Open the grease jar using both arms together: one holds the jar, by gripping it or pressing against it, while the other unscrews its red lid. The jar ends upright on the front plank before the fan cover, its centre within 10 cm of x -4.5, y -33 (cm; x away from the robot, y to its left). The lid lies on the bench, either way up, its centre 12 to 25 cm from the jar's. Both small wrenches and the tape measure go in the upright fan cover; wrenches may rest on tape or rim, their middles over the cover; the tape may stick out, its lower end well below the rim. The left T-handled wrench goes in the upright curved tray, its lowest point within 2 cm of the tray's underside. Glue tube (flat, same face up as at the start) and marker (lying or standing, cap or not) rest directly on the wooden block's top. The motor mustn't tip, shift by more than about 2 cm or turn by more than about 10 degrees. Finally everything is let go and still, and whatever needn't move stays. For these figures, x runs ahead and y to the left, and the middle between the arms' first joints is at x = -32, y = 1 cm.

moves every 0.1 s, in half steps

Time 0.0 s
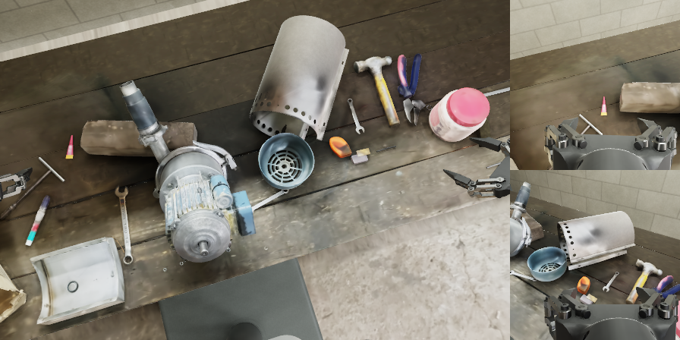C574 R601703316442558557568496573090e619681189 L376701310501582558600500498090e365606187

L493528490491504502500
L485556479482506505500
L478570475478506506500e531460561
L484546483484504504500e537452554
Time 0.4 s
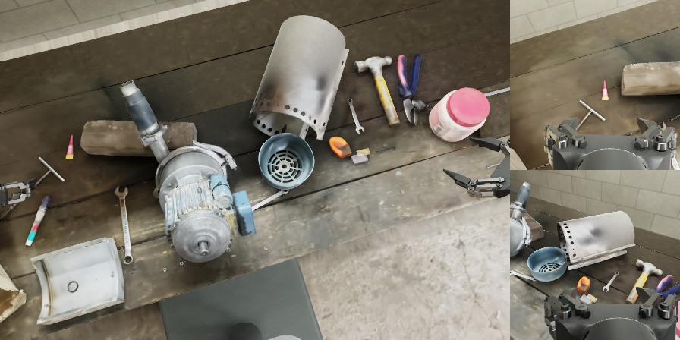C574 R601703316442558557568496573090e619681189 L374711306501587549600502494090e367603194

L478544481484504506483
L478558475480506505483
L475570470476506506488e535478576
L484544483484504504500e544468566
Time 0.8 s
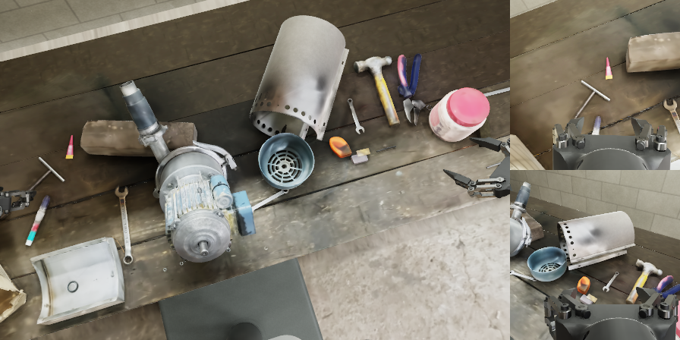C574 R601703316442558557568496573090e619681189 L370722302500593537599504489073e373599206

L480542484486504506478
L478556475480506505478
L480558474478506504485e539496577
L479556480482504505484e549496586
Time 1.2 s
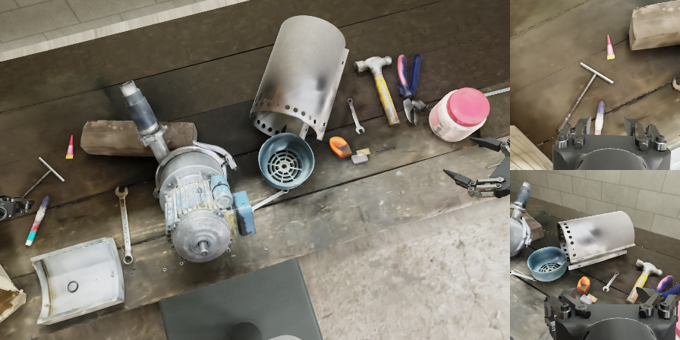C574 R601703316442558557568496573090e619681189 L367732298499597525599505484050e379598218

L475562476479506509487
L477568473478506506491
L484546483486504504500
L488536490491502504500e536512556
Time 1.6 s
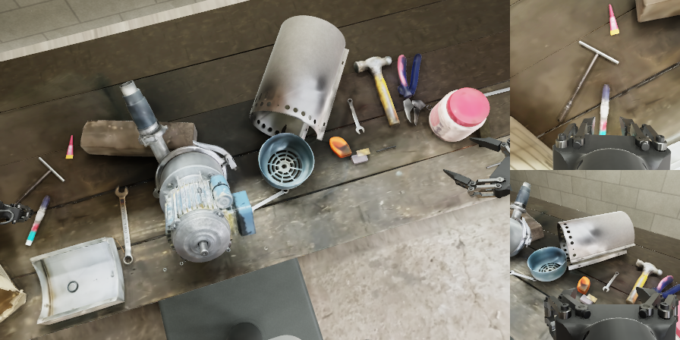C574 R601703316442558557568496573090e619681189 L364743294496599513598507480039e383602230

L490534491489504503500e545510562
L485534486489504503500
L487528488493502502500
L492522492493502502500e522512533
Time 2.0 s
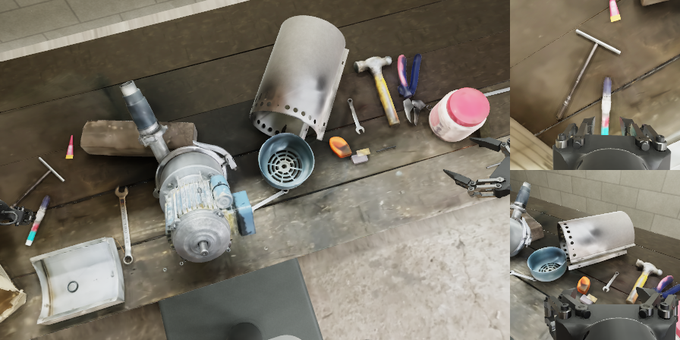C574 R601703316442558557568496573090e619681189 L362749292494600507597507477039e388604239

L495518495496502501500e528510535
L493516496495502503500
L492516492
L497514495496500501500
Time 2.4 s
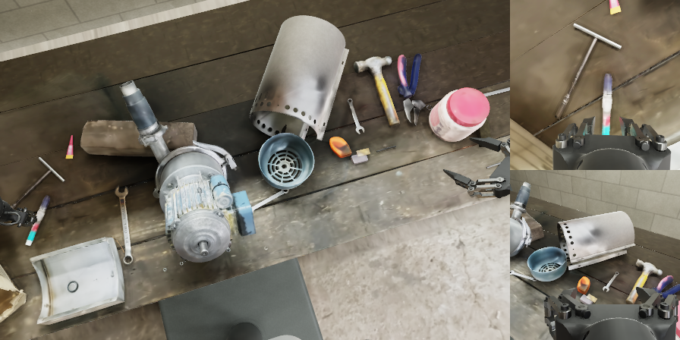C574 R601703316442558557568496573090e619681189 L361752291493600504597507476039e392606244

L495514495
L497510497498502501500
L498504499e511504511
Le510502509
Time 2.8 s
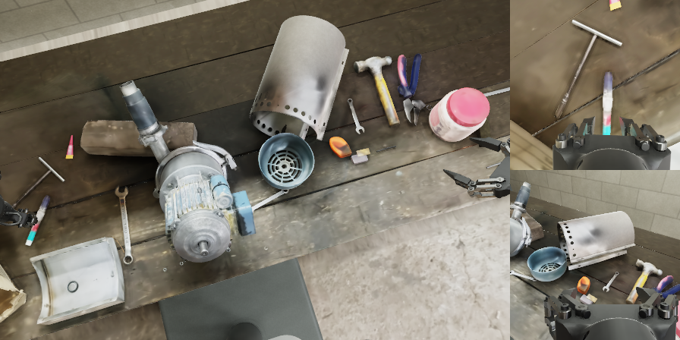C574 R601703316442558557568496573090e619681189 L361753291493600502597508475039e392607245

hold
hold
hold
L500506500
L501512502
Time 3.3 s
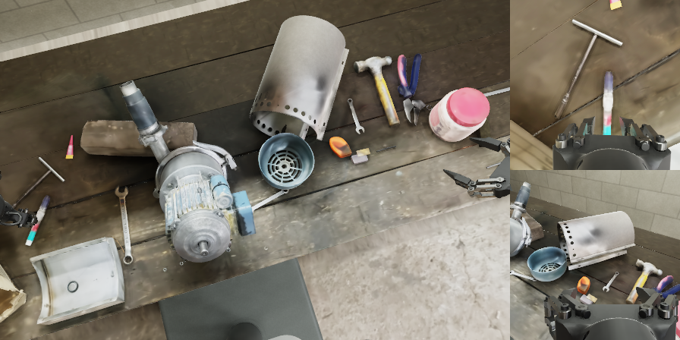C574 R601703316442558557568496573090e619681189 L360754290492600502597508475039e393608246

L501514502501502498500
L503512505
L501512504
L502512507500502500500
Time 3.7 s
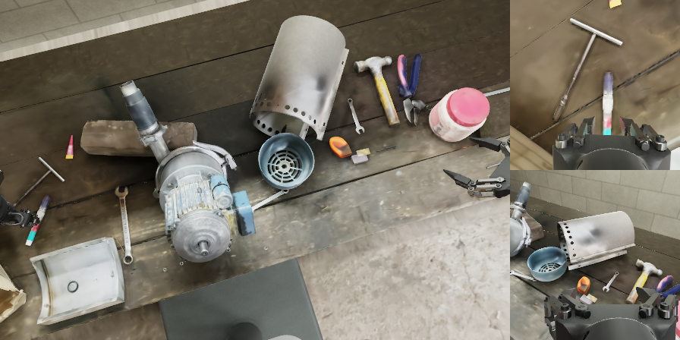C574 R601703316442558557568496573090e619681189 L360757291493600502596507474039e392610247

L502512507
L502514507500504500500
L502512507
L503512505
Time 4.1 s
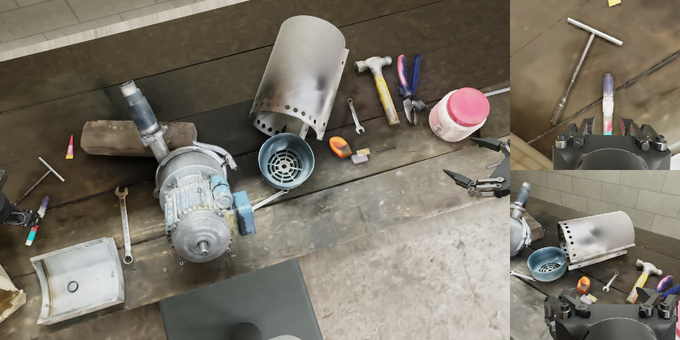C574 R601703316442558557568496573090e619681189 L360759291493600502596507473039e392612248

L502512507
L503512505500504500500
L503512505
L503514503
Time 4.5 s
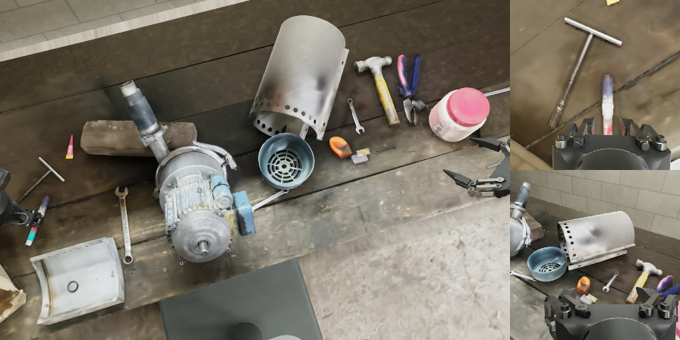C574 R601703316442558557568496573090e619681189 L360762292493600502596507472039e391614249

L503512503
L503510503
L503508505
L503508503
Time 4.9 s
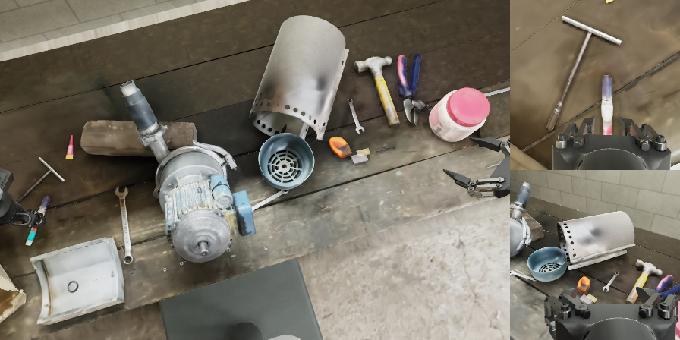C574 R601703316442558557568496573090e619681189 L361764292493600502596507471039e391616250

L501508502
L501508502
L501508502
L503508505
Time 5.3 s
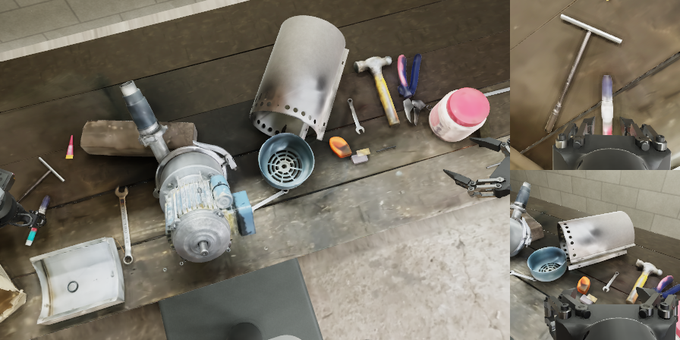C574 R601703316442558557568496573090e619681189 L360766292493600502596507471039e391617251

L503508503
L503508503
L500500500
hold
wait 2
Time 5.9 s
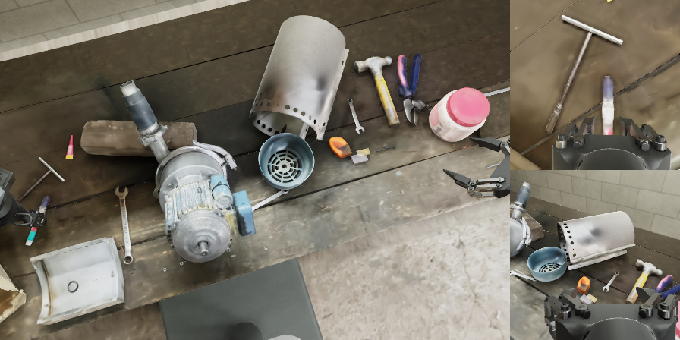C574 R601703316442558557568496573090e619681189 L360766292493600502596507472039e391617251

L500500500500500500461
L500500500500500500461
L500500500500500500474
L500500500500500500485
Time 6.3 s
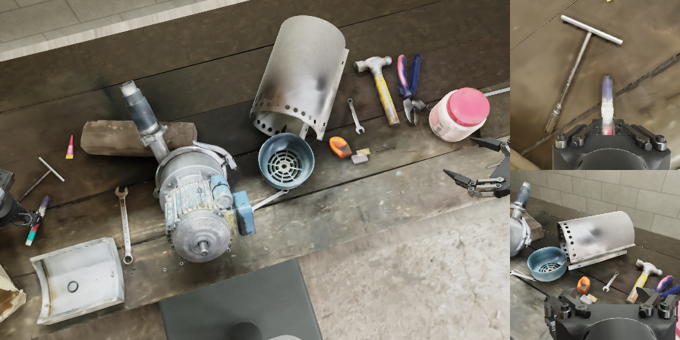C574 R601703316442558557568496573090e619681189 L360766292493600502596507472016e391616250

L500500500500500500485
L500500500500500500485
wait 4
L506456508500502500490
L511412513
L524398542504510501490
L538412556502516501490
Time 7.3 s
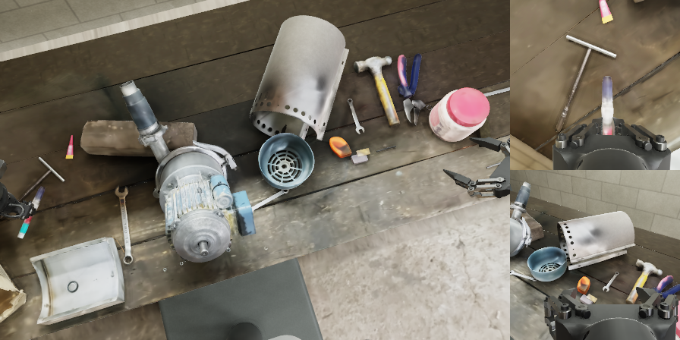C574 R601703316442558557568496573090e619681189 L364751296494600502594507467016e395608248

L546436559502516501490
L541452561504514499490
L539462553502514499490e514492502
L523474538502510501490
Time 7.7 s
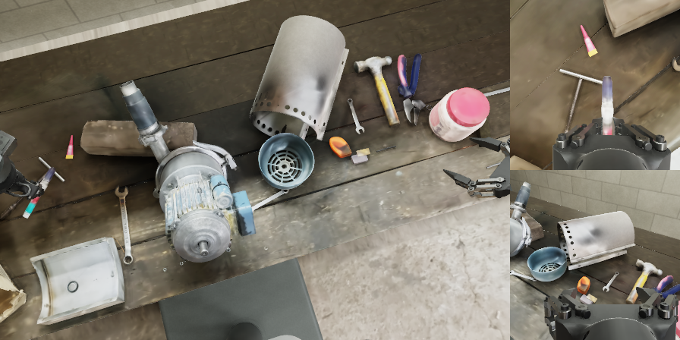C574 R601703316442558557568496573090e619681189 L372742307494600504590507458016e401604249

L527482543502510499490
L535486551502512501490
L546484565502516501490
L530490540501510498490
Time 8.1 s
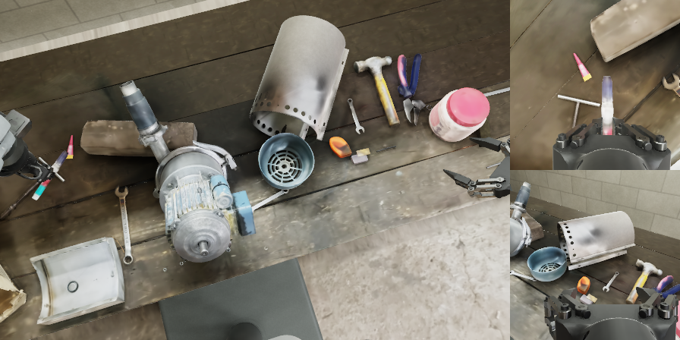C574 R601703316442558557568496573090e619681189 L379739316495600505586507450016e405605252

L526496541502510499490e497514510
L535500551502512501490e500522515
L553500565502514499490
L532498542502510499490
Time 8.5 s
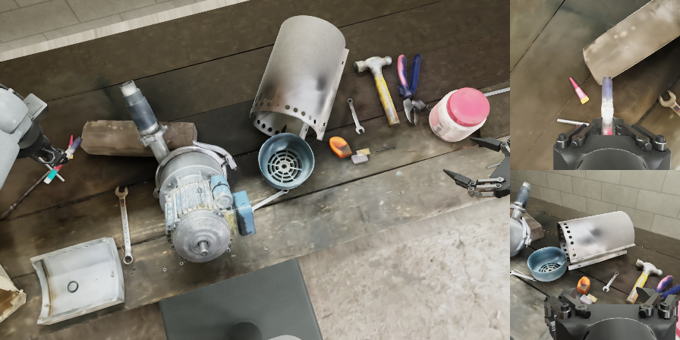C574 R601703316442558557568496573090e619681189 L386739325496600507582507443016e406609255

L528498541502508499490
L535498551502510501490
L549500563502512501490e514534525
L530498542501508498490e498524514
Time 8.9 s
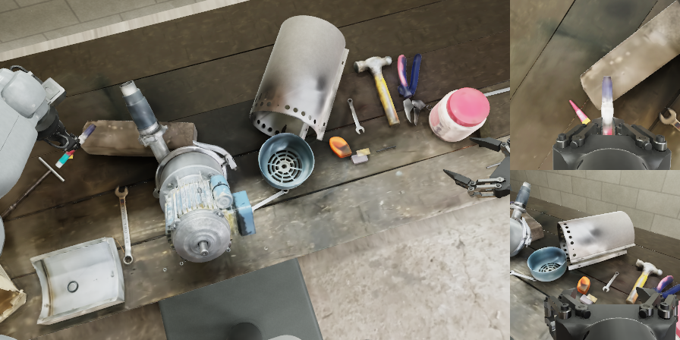C574 R601703316442558557568496573090e619681189 L392739334497600507578507438016e409614259

L530500542503506497490
L529502545502506501490
L536502543500506500490
L524508534502504501490
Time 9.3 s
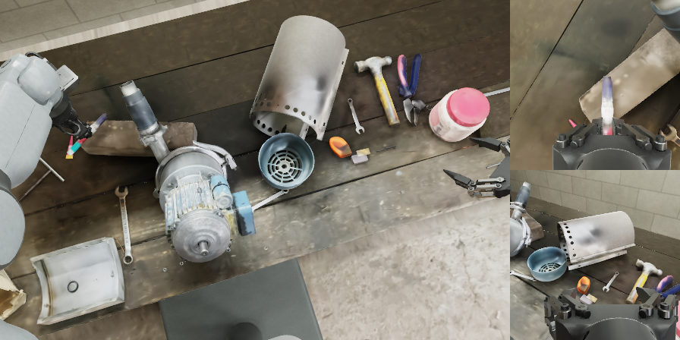C574 R601703316442558557568496573090e619681189 L398740342498600508575507435016e411619263

L513516527e493528510
L511512513e486520504
L509514507
L502516507
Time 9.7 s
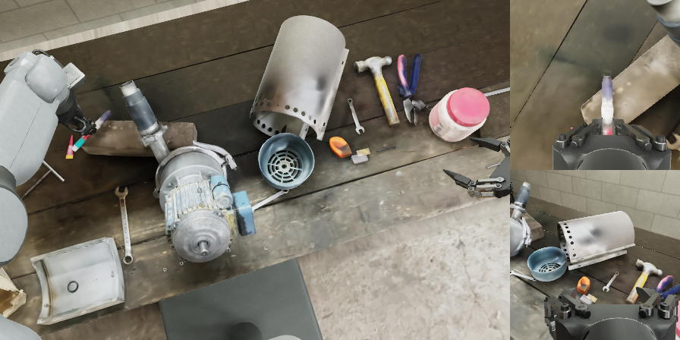C574 R601703316442558557568496573090e619681189 L399743344497600509575508434016e410622264

L503520503501502498490
L503516505
L503512505
L503514505
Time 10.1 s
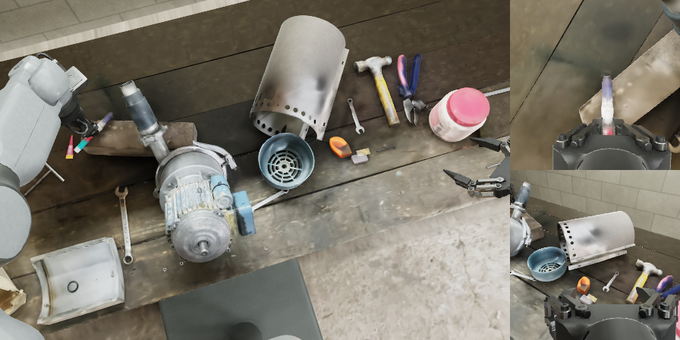C574 R601703316442558557568496573090e619681189 L399746344498600509575507434016e410625265

L505514505
L505510505
L505504504500500500514e490508499
L503500503500500500512e490506497
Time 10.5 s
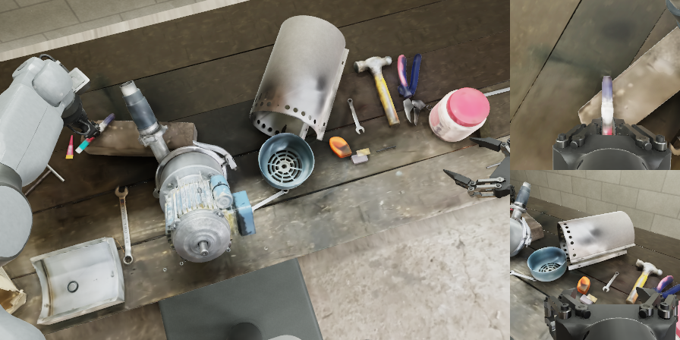C574 R601703316442558557568496573090e619681189 L399748345498600509574507434021e409627265

L503498503501500498510
hold
hold
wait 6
L495464496
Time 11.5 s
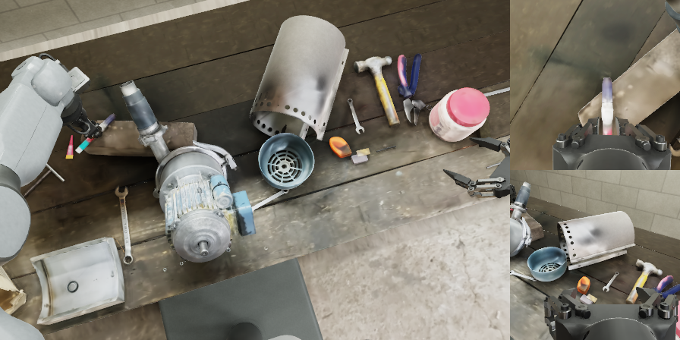C574 R601703316442558557568496573090e619681189 L400747345499600508574507433027e408626264

L490428493500498500500
L478430496505494497500
L473460492506492493500
L465486484508484486500
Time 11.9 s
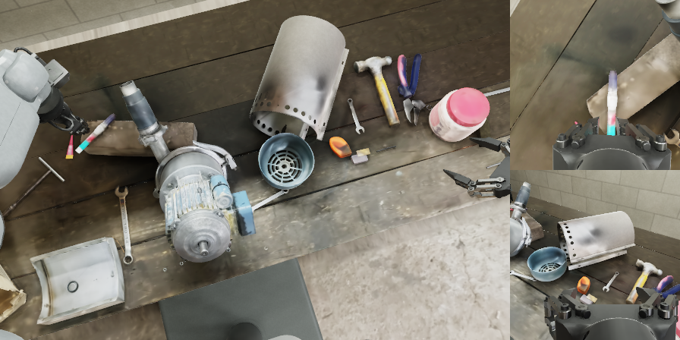C574 R601703316442558557568496573090e619681189 L395736343502599512578506438027e404619259

L458490488514478481500
L454502485517474482500
L464512486519474483500
L480524484519476483500
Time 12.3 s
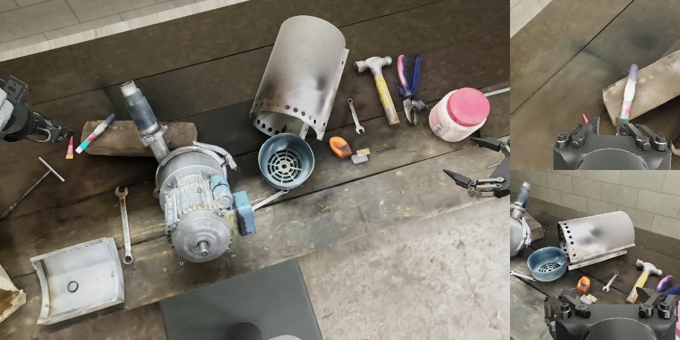C574 R601703316442558557568496573090e619681189 L386737342511596527589503454027e390617250

L481528486521474485500e457494461
L485532486522474488500e462494464
L480534484521472491500
L481540478522472489500
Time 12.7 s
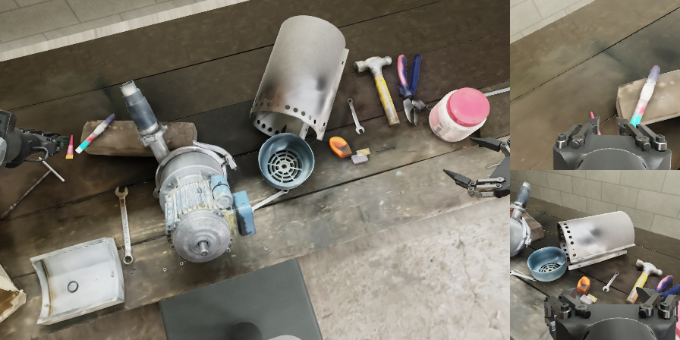C574 R601703316442558557568496573090e619681189 L381743340511588545596502474027e380618242

L489540480524474490500
L491544479523476492500
L496542478520480495500
L497534481514486496500
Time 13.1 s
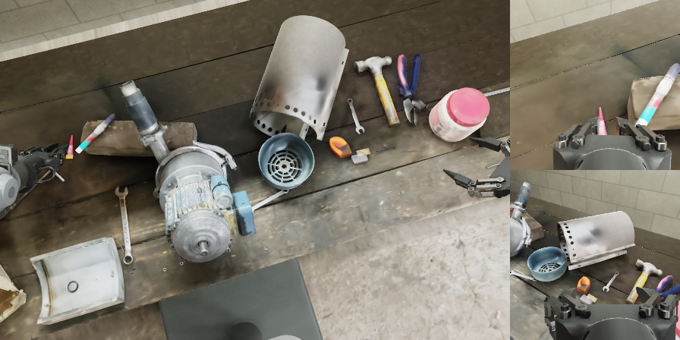C574 R601703316442558557568496573090e619681189 L378751337506579561599501490027e372623235

L500526485511490497500
L496520491511490499500
L501520490509492498500
L501518490506494500500
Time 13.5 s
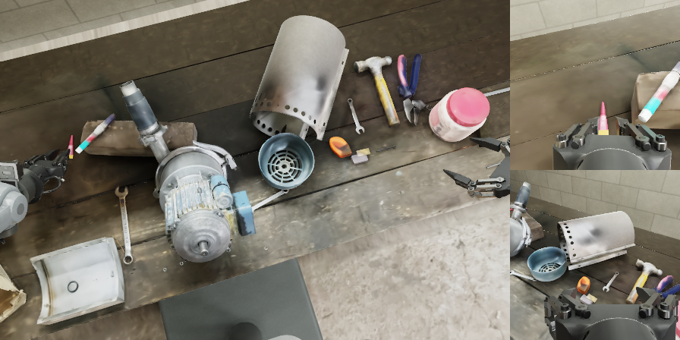C574 R601703316442558557568496573090e619681189 L377754336502574567600500496027e369627233

L498516491506494500500
L498514493506494500500
L498514491506494500500
L500510494
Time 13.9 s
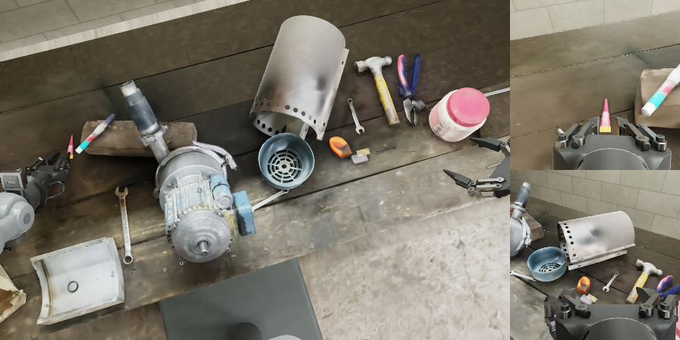C574 R601703316442558557568496573090e619681189 L376757335499571570600500501027e368630233

L502506494
hold
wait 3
L499504504
L498508508
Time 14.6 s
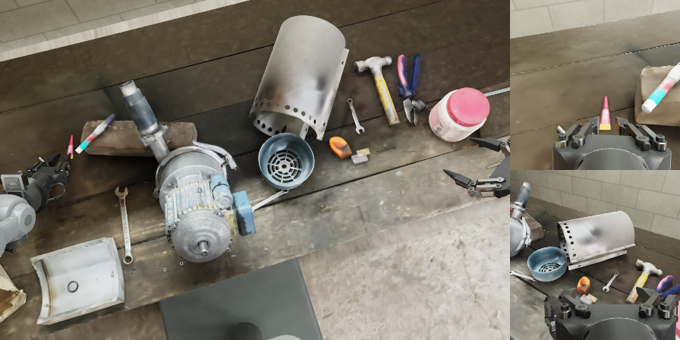C574 R601703316442558557568496573090e619681189 L376758334499571571600500501027e368630233

L499510510500502500500
L501508511
L499510512500504500500
L499508510
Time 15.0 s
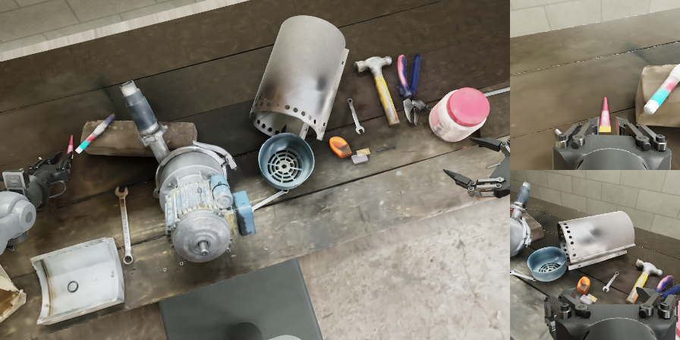C574 R601703316442558557568496573090e619681189 L376760336501571571600500499027e368632235

L497508510
L501510511500502500500
L502510509
L498510508500502500500
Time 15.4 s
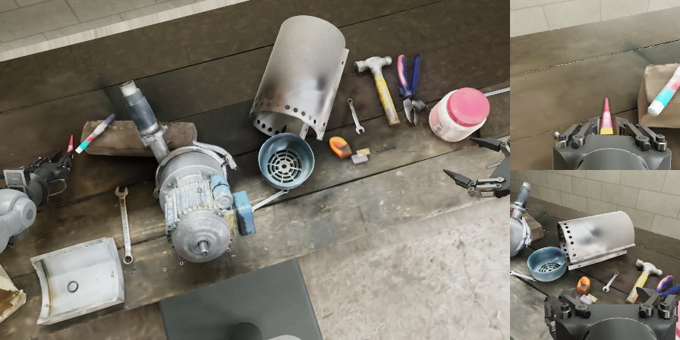C574 R601703316442558557568496573090e619681189 L375762338501571571600500498027e369634236

L500512508
L500510506500502500500
L503510505
L501512504
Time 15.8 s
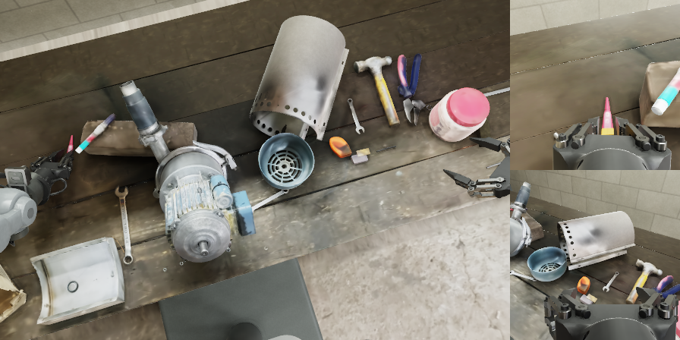C574 R601703316442558557568496573090e619681189 L375764339502571571600500497027e369636237

L501512502
L501510502
L501508502
L504508501
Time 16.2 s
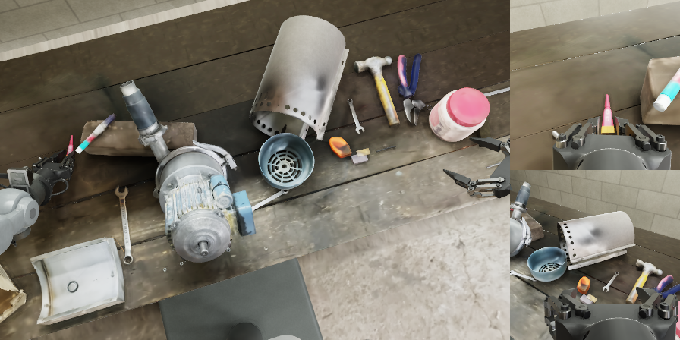C574 R601703316442558557568496573090e619681189 L375766339502571571600500497027e369637238

L502508501
L502510501
L502512499
L500500500
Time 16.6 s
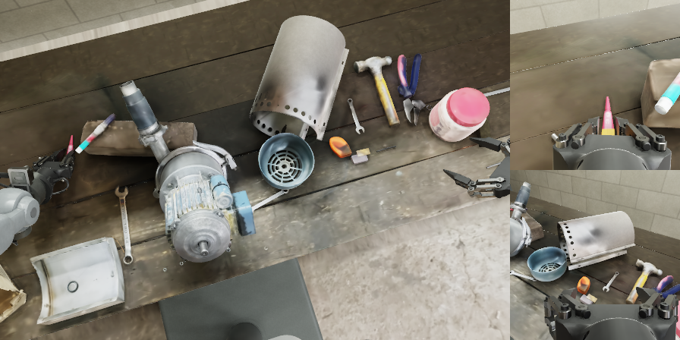C574 R601703316442558557568496573090e619681189 L375766340502570571600500497027e369638239

L500500500500500500500
hold
hold
L501504498
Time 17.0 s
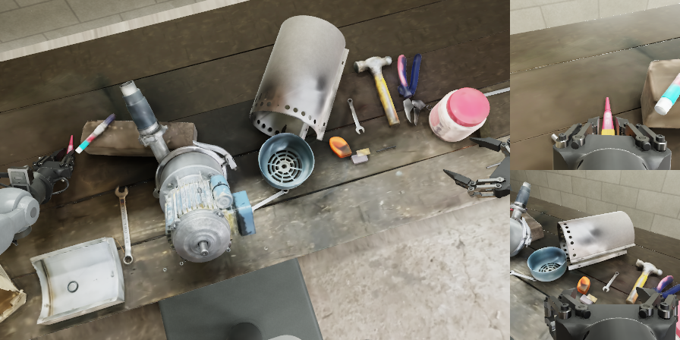C574 R601703316442558557568496573090e619681189 L375766340502570572600500497027e369638239

L501506498
L500504500500500500474
L501504498500500500474
L501504498500500500484
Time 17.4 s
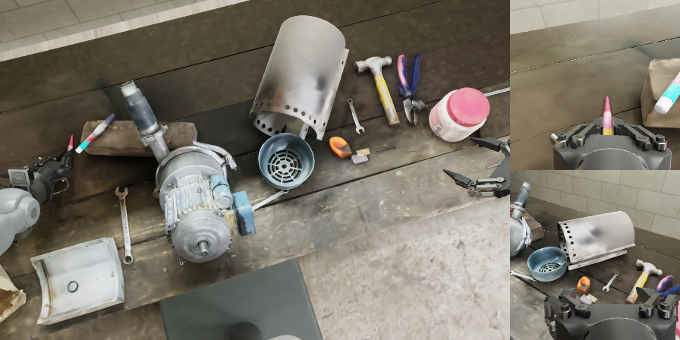C574 R601703316442558557568496573090e619681189 L375766340502570572600500497014e369638239

L501502498500500500487
L501502498498500499487
L501502498498500499487
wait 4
L498454493
